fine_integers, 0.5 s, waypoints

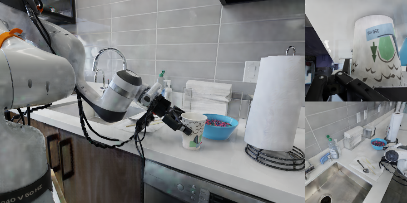R 495 -60 65, 45 -74 -49, 86 51 0, 88. Camera 6 -419 294, 62 75 -22, 77 -63 3
49485,-5958,6483,10614,18685,-6134,8820

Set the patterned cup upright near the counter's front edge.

45554,169,10044,11017,19322,-5917,8820
